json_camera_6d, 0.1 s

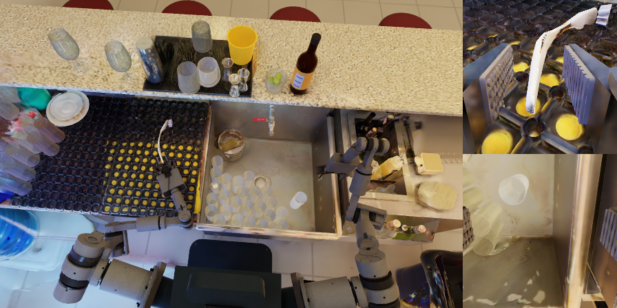R 434 101 1247, -1 42 91, 100 9 -3, 81. L -316 19 1284, -42 -68 60, 90 -40 17, 35. Camera 1602, 1 -39 -92
{"right": {"position": [0.434, 0.101, 1.247], "rotation": [0.092, -0.904, 0.417, 0.996, 0.089, -0.027], "gripper": 0.081}, "left": {"position": [-0.316, 0.019, 1.284], "rotation": [-0.126, -0.615, -0.778, 0.898, -0.405, 0.174], "gripper": 0.035}}

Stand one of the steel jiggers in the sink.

{"right": {"position": [0.434, 0.101, 1.247], "rotation": [0.092, -0.905, 0.416, 0.996, 0.089, -0.027], "gripper": 0.081}, "left": {"position": [-0.315, 0.018, 1.273], "rotation": [-0.120, -0.615, -0.779, 0.900, -0.398, 0.176], "gripper": 0.036}}
